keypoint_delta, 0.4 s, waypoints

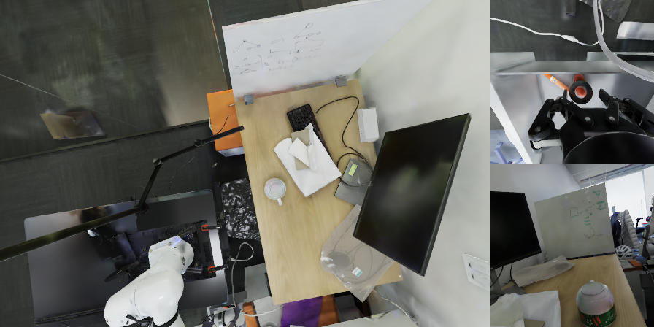R -101 1422 -955, 6 99 -8, 97 -4 23, 79. Camera 1142, -1 100 4, 100 1 0

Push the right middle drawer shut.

R500499501495501502504500504
